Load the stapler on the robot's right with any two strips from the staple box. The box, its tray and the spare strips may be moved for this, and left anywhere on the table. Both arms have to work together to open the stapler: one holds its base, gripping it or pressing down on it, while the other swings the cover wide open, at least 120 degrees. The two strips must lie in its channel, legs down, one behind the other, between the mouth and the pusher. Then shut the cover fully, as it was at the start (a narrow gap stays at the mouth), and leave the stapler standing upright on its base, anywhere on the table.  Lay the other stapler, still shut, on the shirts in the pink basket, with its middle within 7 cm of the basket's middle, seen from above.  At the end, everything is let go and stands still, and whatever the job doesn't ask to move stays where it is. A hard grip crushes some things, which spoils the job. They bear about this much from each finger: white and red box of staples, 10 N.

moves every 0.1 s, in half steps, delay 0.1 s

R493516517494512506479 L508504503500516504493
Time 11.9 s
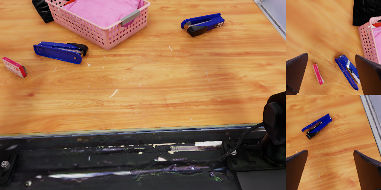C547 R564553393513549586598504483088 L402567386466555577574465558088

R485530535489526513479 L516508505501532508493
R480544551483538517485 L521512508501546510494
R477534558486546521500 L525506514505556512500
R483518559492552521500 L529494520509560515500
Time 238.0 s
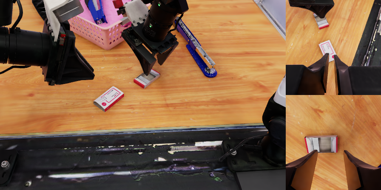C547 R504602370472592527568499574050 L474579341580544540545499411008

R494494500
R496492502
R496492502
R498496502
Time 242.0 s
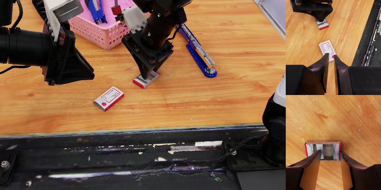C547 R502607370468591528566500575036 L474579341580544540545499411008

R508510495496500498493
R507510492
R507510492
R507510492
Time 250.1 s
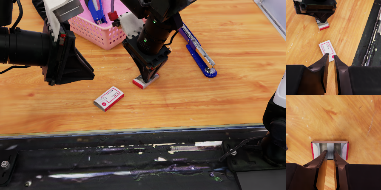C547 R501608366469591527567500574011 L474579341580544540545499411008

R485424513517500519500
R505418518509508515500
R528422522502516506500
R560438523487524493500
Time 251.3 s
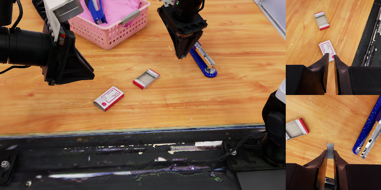C547 R525595374488597521589501546011 L474579341580544540545499411008

R569498519483532491500
R559498517489524493500
R545496514492516495500
R537494515494510498500
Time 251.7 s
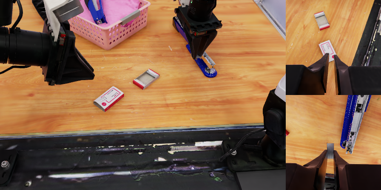C547 R535597376495599513595501531011 L474579341580544540545499411008

R533496515496506498500
R531496512
R527496512
R525496510
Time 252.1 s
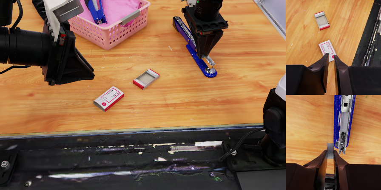C547 R539597377496599513596501527011 L474579341580544540545499411008

R525498510
R519498508
R519500508
R517502507
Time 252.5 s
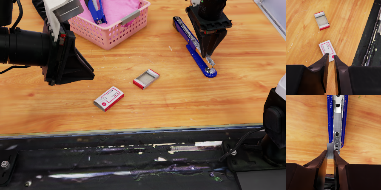C547 R541597378496599513596500527011 L474579341580544540545499411008

R516502505
R512502505
R510500503
R508500503
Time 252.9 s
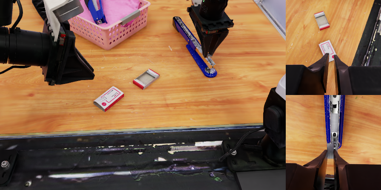C547 R542598378496599513596500527011 L474579341580544540545499411008

R508500503
R508500503
R504498502
R502496502
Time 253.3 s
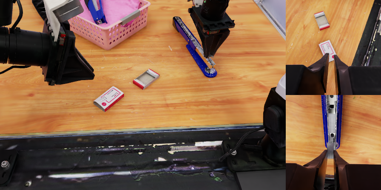C547 R543598379497599512596500528011 L474579341580544540545499411008

R498496500
R498494500
R498496500
R498496500
R498496502
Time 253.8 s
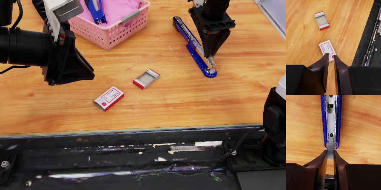C547 R543598378497599512596500528011 L474579341580544540545499411008

R498496502
R498496504
hold
hold
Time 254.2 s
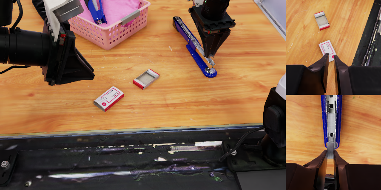C547 R543598379497599512596500528011 L474579341580544540545499411008

hold
hold
hold
R500500500
R502500500
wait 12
R502504500
R502508500
R502512500
R500516500
R500520500
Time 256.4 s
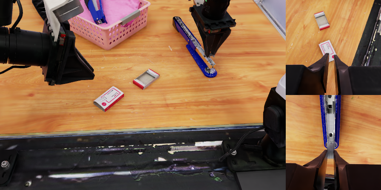C547 R544598379497599512596500527012 L474579341580544540545499411008

R500524500
R500522498
R500520496
R500518494
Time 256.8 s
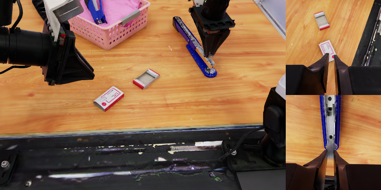C547 R544598380497599512596500527012 L474579341580544540545499411008

R500518494
R500518494
R502514494
R500508498
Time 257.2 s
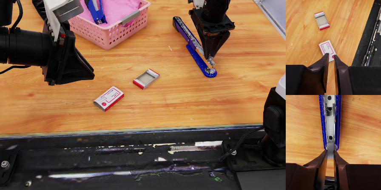C547 R544600379497599512596500527012 L474579341580544540545499411008

R500504500
R500504500
R500504500
hold
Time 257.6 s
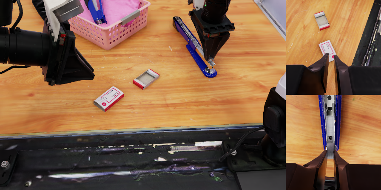C547 R544601379497599512596500528012 L474579341580544540545499411008

hold
hold
hold
R500500500500502500536 L525502518502502496500
R500500500500502500536 L549506534503502492500
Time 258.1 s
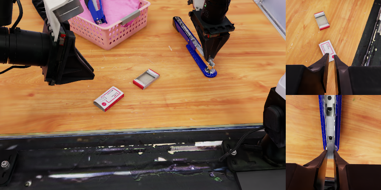C547 R544601379497599512596500528015 L474579341580544540545499411008

R500500500500502500529 L568504548505502488500
R500480500 L582498555507504483500
R500464500 L592472559514504475500
R500452500 L599446562519506467500
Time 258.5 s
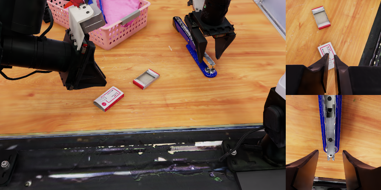C547 R544601379497599512596500528047 L479589346578550538545497411008

R497436508 L605440564521506466500
R495426518506502502500 L605446562519506465500
R494422522508502503500 L600456556516506469500
R489440541510500503500 L598458556514508471500
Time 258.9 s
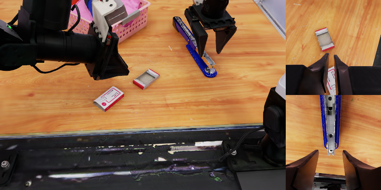C547 R543597380497599512596500528047 L492588355582541539544498410008

R483454561514500503500 L598458556514508471500
R478468577516502505500 L596458554514508471500
R477482586516502505500 L594464552512508473500
R475488594518502505500 L590470549512508475500
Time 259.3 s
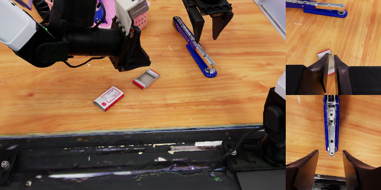C547 R541592388495598517596500528047 L504588364586533539542498409008

R474484602524502506500 L591470547512508475500
R471480608525502508500 L589474547510506475500
R471478610527502508500 L587480545510506477500
R471476610527502508500 L583482543510508479500
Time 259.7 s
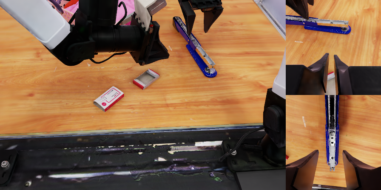C547 R537593401493597523596500528047 L516589372589525539541499409008

R473478610527502508500 L572494534508506481500
R473478612527502508500 L560504525507506483500
R473478610526502506500 L549514518505506484500
R476484600526502506500 L543520513505506486500
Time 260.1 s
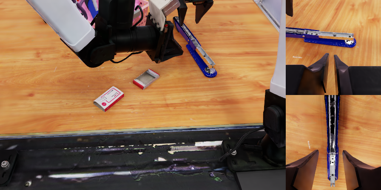C547 R532594417490594533596500527047 L525594379590519538539499408008

R479488587524500506500 L537516511505506486500
R482490571520500506500 L533510509505506486500
R485486563518500505500 L530500504505504488500
R487484559518500505500 L524490502505504488500
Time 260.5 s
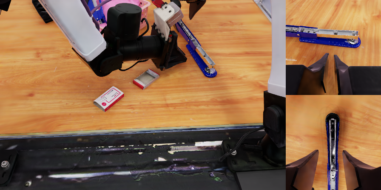C547 R530597425489592538596500527047 L528600380591517538539498408008

R490484551518502503500 L520480500505504490500
R492484546516502503500 L516478499505504490500
R493484544516500503500 L516480499503504492500
R493482544516500503500 L514482497503504492500
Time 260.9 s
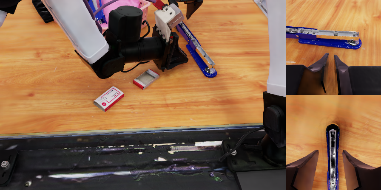C547 R529599428488591540596500527047 L529600381591516538538499408008

R493482544516500503500 L514484497503504492500
R493482544514500503500 L512486497502504494500
R493478540514500503500 L508494497
R495476536512500503500 L504498498
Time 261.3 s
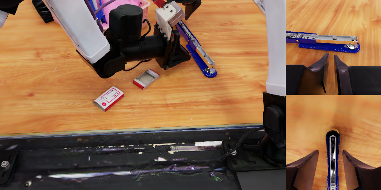C547 R528600431488590541596500528047 L530598381592513537537499407008

R496474528512500503500
R498472528512502503500
R498472526512502503500
R498472526510502503500
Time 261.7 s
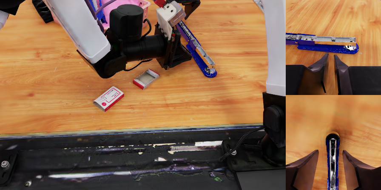C547 R528601432488590542596500528047 L531598380593512536536499407008

R498474522510500503500
R499480518508500503500
R500494506
hold
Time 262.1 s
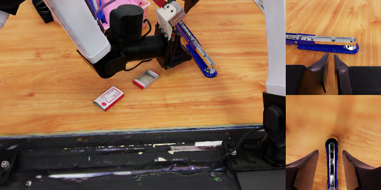C547 R528598435487588546596500527047 L531598380593512536536499407008

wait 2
R500506498 L508506501
R500512498 L516510503
R500518496 L522514502
R500522494 L520516500
R501528490 L516514499
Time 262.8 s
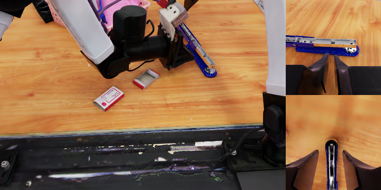C547 R527597436486587548596500527047 L533598381593511535535499407008

R501524490 L514512505
R503522490 L513510507
R503520488 L513510507498498502500
R503520488 L508512505
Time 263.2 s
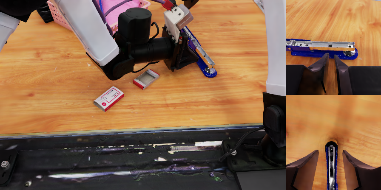C547 R527598436486586548596500527047 L536599381594510534534499406008

R503520486494500498500 L502512502
R503520486494500498500 L498514502496496504500
R503518488494500498500 L496514502496496506500
R501514492 L496512502496496506500
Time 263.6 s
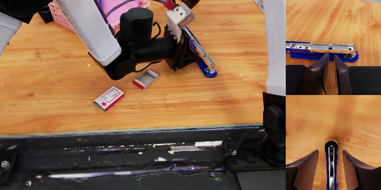C547 R528599436486587547596500527047 L537599381594510534534499406008

R498508496 L496512502496496506500
R498508496 L498510502
R498506496 L498506500
R498504496
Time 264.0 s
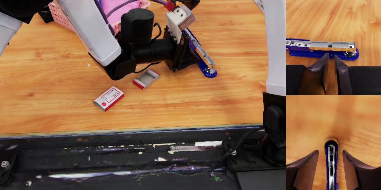C547 R528600435486587547596500527047 L537601381593512534535499406008

R498502498
R500502498 L500496502
L500496502
L500494500
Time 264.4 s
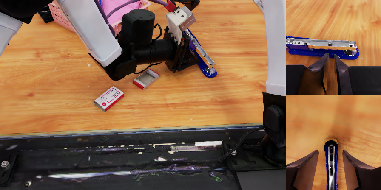C547 R528600435487588546596500527047 L537601381593513535535498407008

L500494502
L500494500
L500494500
L500496500
R500510498 L506496502
R500522498 L512498503
R500532498 L516500505
R500536504 L520504506
R497524510 L514510501
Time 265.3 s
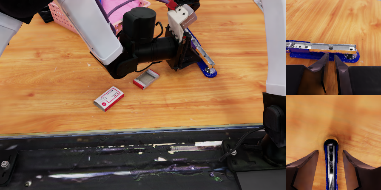C547 R528604433487589544596500527047 L538599382593512535535499406008

R495510514506500502500 L510526499
R495498514508500503500 L506536498
R495494514508500503500 L506542500
R497494512506500502500 L504542500
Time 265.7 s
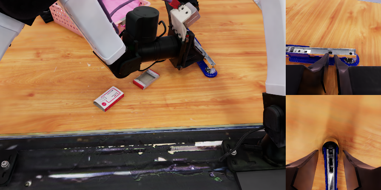C547 R528607433487589544596500527047 L540600382593511535535499406008

R497492512506500502500 L504534498
R497492510 L502530498
R497494508 L502526496498500504500
R498494506 L500530496496500506500
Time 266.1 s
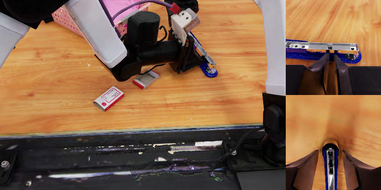C547 R528607434487588545596500527047 L540603382593513535535498406008

R500496502 L500530496496500506500
L500530496496502506500
L500530496496502506500
L500530496496502506500
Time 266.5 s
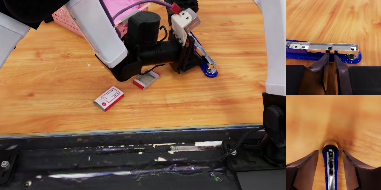C547 R528606435487588546596500527047 L540603382593513535535498407008

L498530496496500506500
L498530496496500506500
L498528496496500506500
L496528494496500506500
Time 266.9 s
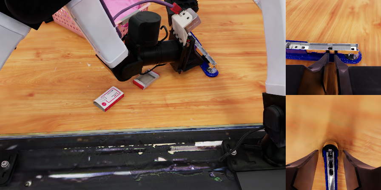C547 R528606435487588546596500527047 L540603382593512535535499407008

L494528494496500506500
L494528494495500508500
L494528494495500508500
L494526494493500508500
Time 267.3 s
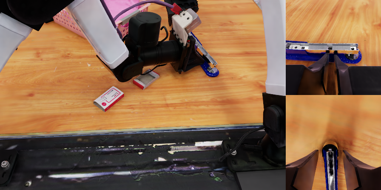C547 R528606435487588546596500527047 L541603383593512535535499406008

L494526494493500508500
L494526494495500508500
L494526494495500508500
L494526494495500508500
L494524494495500508500
L494522494496502506500
L494522494496502506500
L494520494496502506500
L494520496496500506500
L494520496496500506500
L494520496496500506500
L494520496496500506500
L494520496496500506500
L494520496496500506500
L494520496496500506500
L494520496496500506500
R500498500500500500494 L494520496496500506500
R500498500500500500494 L494520496496500506500
R500498500500500500488 L494520496496500506500
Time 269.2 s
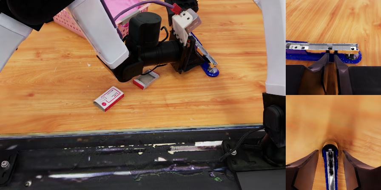C547 R528606435487588546596500527044 L541603383593512535536499407008

R500498500500500500488 L494520496496500506500
R500498500500500500488 L494520496496500506500
R500498500500500500488 L494520496496500506500
R500498500500500500489 L494520496496502506500
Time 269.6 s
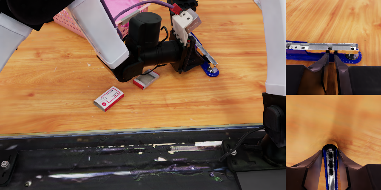C547 R528606435487588546596500527029 L541603383593512535536499407008

R500498500500500500491 L494520494496502506500
R500498500500500500494 L494520496496500506500
R500498500500500500494 L494520496496500506500
R500498500500500500504 L494520496496500506500
